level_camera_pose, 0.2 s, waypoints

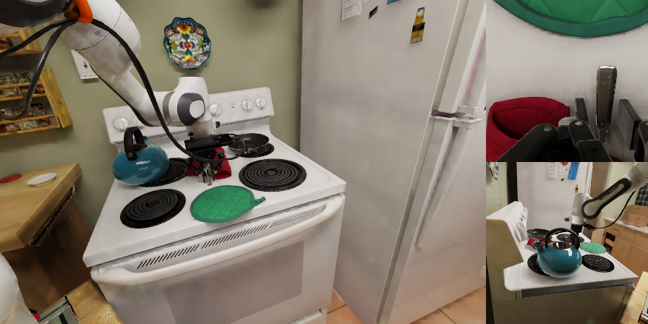R -158 382 700, -1 100 1, -95 -1 -30, 30. Camera 394, -4 43 90, 100 9 0
R460595425499600501405499470030

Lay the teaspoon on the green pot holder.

R460595425500600500404500471030
